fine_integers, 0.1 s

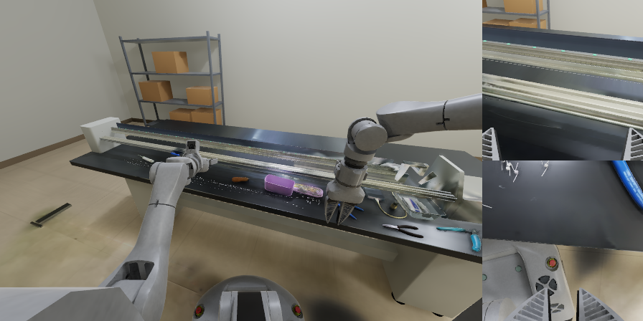R 213 -306 62, 1 0 -100, -24 -97 0, 26. L 520 213 138, 91 -1 -42, -2 -100 0, 119. Base. Camera -233 26 574, 86 0 -50, 0 -100 -1
21348,-30572,6238,-31169,3843,-103,2552,51989,21251,13820,26441,-216,16827,11868,0,0,0

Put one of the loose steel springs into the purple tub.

21337,-30557,6236,-31170,3842,-105,2584,51993,21253,13844,26434,-216,16838,11868,969,294,138
